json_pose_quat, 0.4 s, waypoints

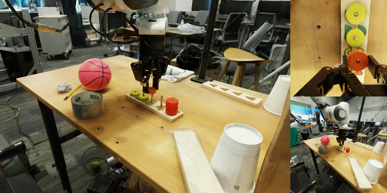R 562 -20 64, -1 -1 -100, 100 -7 0, 35. Camera 148 -384 305, 65 61 -44, 69 -72 2
{"arm": {"position": [0.562, -0.020, 0.064], "rotation": [0.003, 0.731, 0.682, -0.007], "gripper": 0.035}}

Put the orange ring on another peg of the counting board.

{"arm": {"position": [0.557, -0.027, 0.065], "rotation": [-0.002, 0.724, 0.690, -0.001], "gripper": 0.000}}
